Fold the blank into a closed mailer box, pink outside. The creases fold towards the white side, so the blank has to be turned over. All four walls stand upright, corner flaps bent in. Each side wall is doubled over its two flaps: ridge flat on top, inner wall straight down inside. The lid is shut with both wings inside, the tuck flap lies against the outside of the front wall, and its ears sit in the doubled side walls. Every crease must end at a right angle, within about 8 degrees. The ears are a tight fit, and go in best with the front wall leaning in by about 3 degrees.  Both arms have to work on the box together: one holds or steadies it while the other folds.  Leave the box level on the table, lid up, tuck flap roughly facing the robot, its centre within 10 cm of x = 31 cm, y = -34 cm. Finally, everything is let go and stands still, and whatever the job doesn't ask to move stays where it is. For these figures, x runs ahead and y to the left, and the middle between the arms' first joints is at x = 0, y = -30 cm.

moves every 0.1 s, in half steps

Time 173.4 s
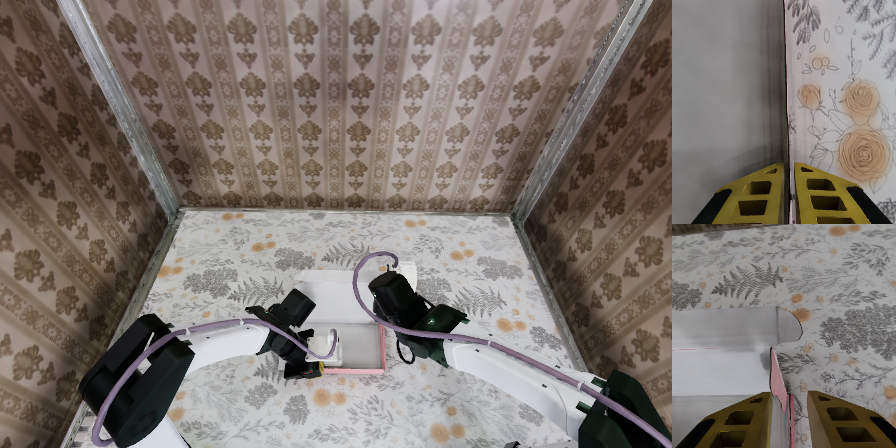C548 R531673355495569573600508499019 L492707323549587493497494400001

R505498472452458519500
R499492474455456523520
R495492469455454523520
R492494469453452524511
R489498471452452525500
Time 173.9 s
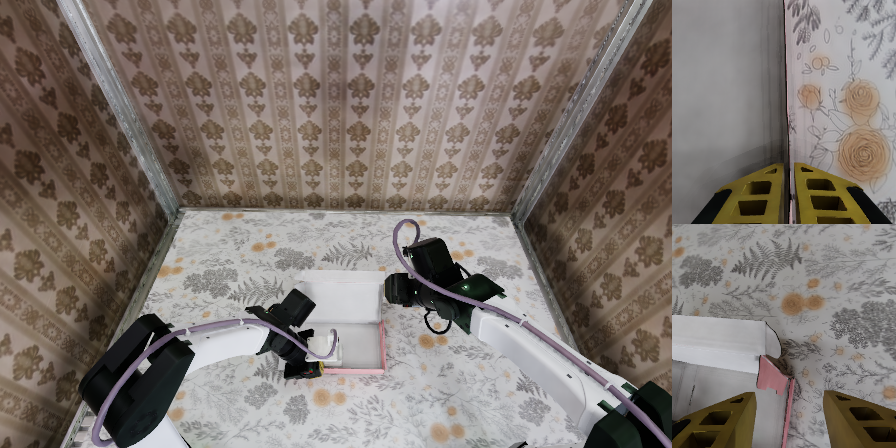C548 R535667358474578556597522514039 L492707323549587493497494400001

R489510474449452525500
R487522472446452524500
R486524471444452525500
R485516472445452527500
R485510472447454529500
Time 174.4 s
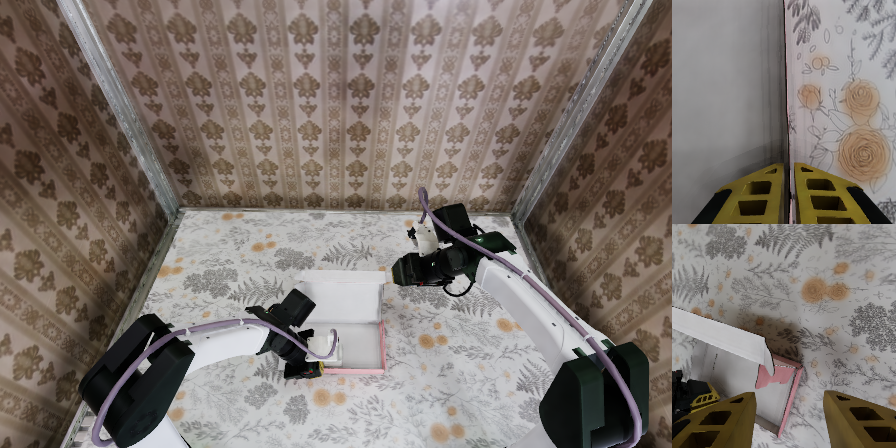C548 R537666363456584532589537527039 L492707323549587494497494400001

R483508470446456531500
R485510466446458531500
R485510462448462530500
R484508457451468528500
R482506451459476522500
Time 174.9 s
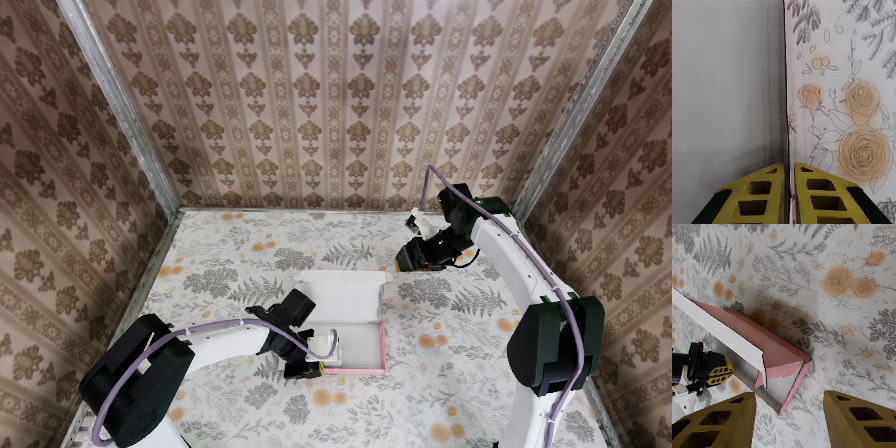C548 R538667368443582508578551537039 L492707323549587494497494400001

R483502453459480522500
R487500458459480522500
R488500469458480523500
R491506467456482522500
R488506457460488519500
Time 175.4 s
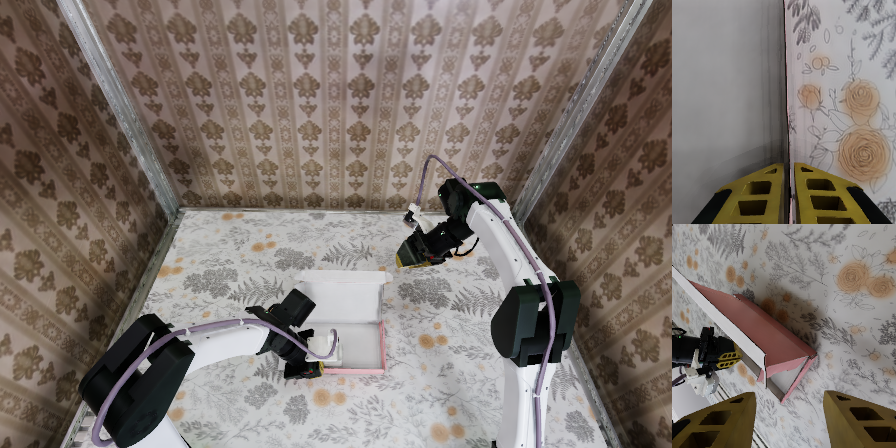C548 R538667370439579495571558540039 L492707323549587494497494400001

R485502449463492517500
R484496450466496515500
R485496459471498514500
R484498464472498513500
R484500464472500513500
